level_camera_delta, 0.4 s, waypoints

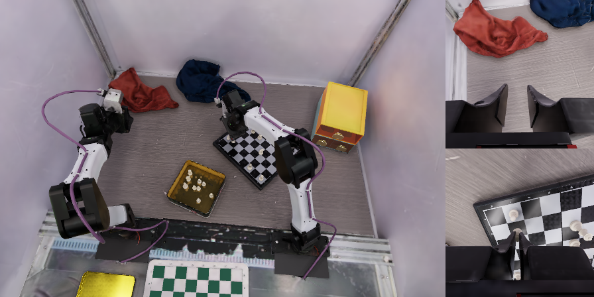R 56 936 583, -19 92 33, 87 1 49, 7. L -348 826 598, 21 41 89, 97 0 -23, 32. Camera 991, 1 87 49, 100 -1 0

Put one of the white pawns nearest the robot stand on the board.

R502507500500500498493 L500500500500500500499
